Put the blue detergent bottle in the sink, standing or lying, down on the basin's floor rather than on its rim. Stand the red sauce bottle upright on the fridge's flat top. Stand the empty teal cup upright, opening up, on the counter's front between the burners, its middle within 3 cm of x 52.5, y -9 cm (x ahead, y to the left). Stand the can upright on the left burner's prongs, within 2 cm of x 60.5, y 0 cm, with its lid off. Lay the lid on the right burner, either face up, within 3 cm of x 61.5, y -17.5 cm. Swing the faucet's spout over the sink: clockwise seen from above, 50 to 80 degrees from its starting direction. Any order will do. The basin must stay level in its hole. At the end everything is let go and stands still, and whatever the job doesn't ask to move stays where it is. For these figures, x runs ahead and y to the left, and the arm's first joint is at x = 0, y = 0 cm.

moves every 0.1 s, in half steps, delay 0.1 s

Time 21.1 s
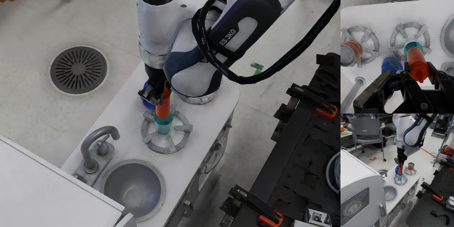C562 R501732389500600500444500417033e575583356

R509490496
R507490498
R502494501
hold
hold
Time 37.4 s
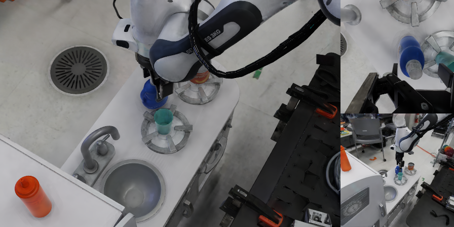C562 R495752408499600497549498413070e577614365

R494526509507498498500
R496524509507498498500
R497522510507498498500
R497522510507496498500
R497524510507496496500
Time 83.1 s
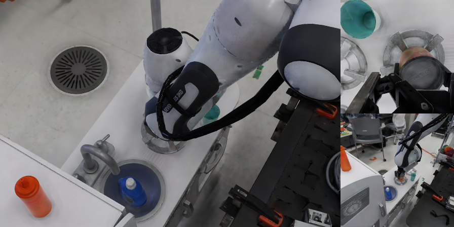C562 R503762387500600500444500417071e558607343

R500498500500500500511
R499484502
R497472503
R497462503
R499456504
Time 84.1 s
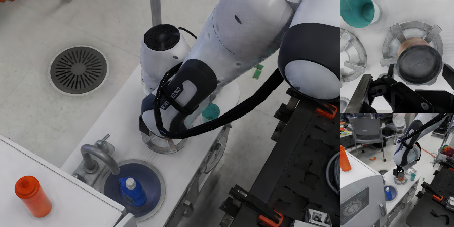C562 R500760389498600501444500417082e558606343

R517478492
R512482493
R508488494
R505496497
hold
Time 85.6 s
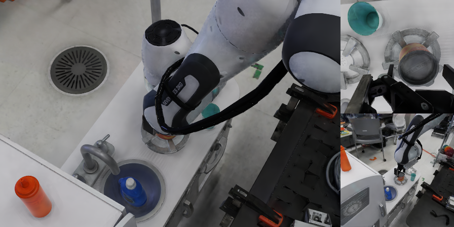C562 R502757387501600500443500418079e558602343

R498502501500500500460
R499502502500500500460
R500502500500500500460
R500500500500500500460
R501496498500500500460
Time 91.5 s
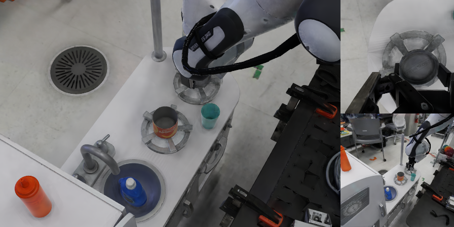C562 R524765423502600501443502418065e570615360

R496522509
R496522509
R496520509
R496516509
R496512507
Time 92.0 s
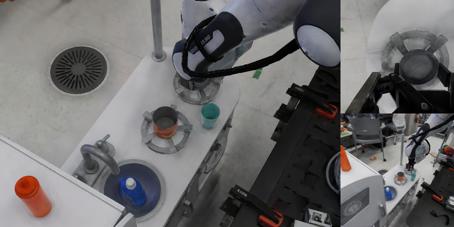C562 R524767424502600501443502418065e571617360

R496508507
R496508507
R497506505
R497506503
R498506501
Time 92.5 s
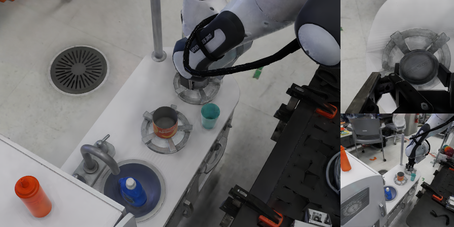C562 R524768425501600500443500418065e572618361

R498506499
R499506498
R501506498
R501506498
R501506498
R501506498
R501506498
R501506498
R501506498
R501504498500500500524
R501504498500500500524
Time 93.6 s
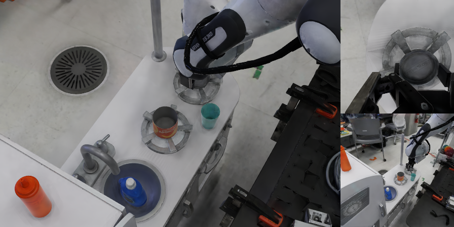C562 R524768425501600499443500418065e572619361

R501504498500500500524
R500500500500500500517
R498474501502500501507
R498448501
R498408491
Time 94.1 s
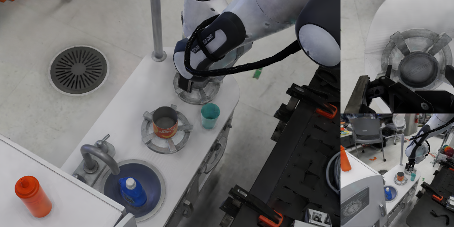C562 R524768425501600500443500418088e572617361

R501374480
R508348454
R512332431
R518368432
R525376422
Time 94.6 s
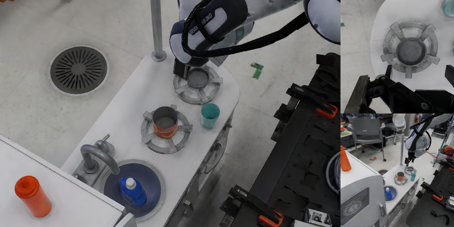C562 R520749423499600500444500417088e572602359

R529382419
R529396427
R529404435501506496500
R527428453501506498500
R528450466501508496500
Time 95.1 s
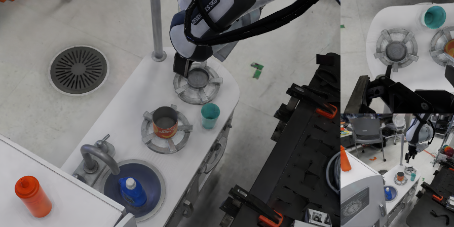C562 R520735414499600499446499416088e572586355

R529468477501508496500
R525478482503508497500
R522480485502508499500
R520480489502508499500
R518480488502506499500
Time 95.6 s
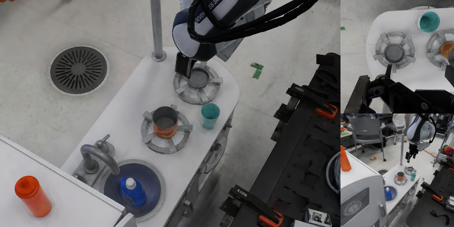C562 R522733413500600499445499417088e573582353

R516486488
R511494488
R506500491
R503504497
R499506502
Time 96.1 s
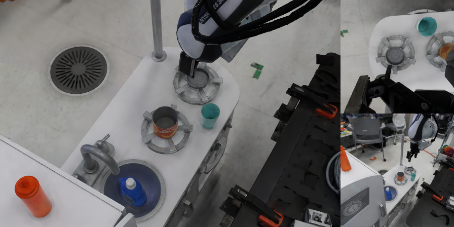C562 R524730410501600500443500418088e573579352

R497504505
R495504505
R495504505
R495504505
R495504505
R495504505
R495504503
R497506503
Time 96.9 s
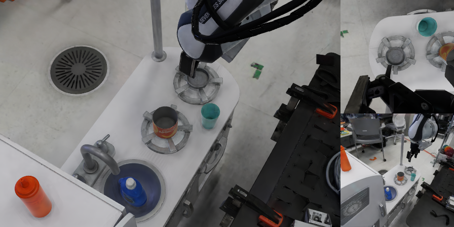C562 R524730411500600500443500418088e573579352

R498506501
R500506500
R500506500
hold
hold
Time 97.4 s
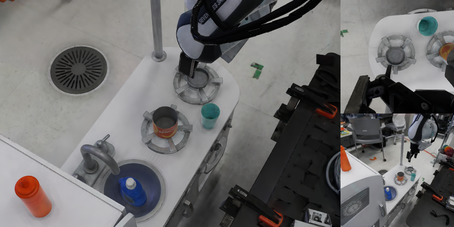C562 R524731411500600500443500418088e573579352

hold
hold
hold
hold
hold
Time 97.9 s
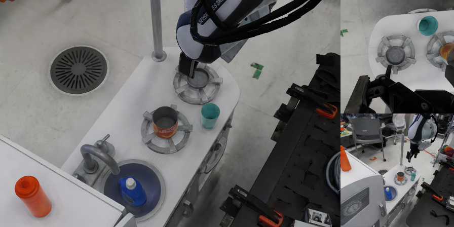C562 R524731411500600500444500417088e572580352

hold
hold
hold
hold
hold
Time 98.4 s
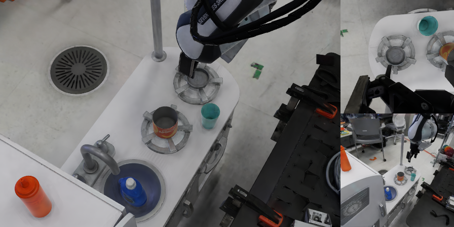C562 R524731411500600500444500417088e573580352

hold
hold
hold
hold
hold
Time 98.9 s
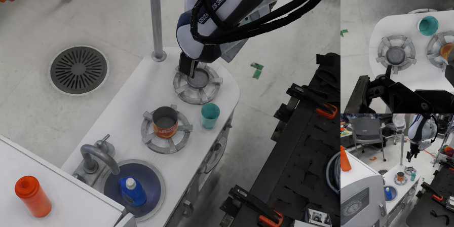C562 R524731411500600500443500418088e573580352

done
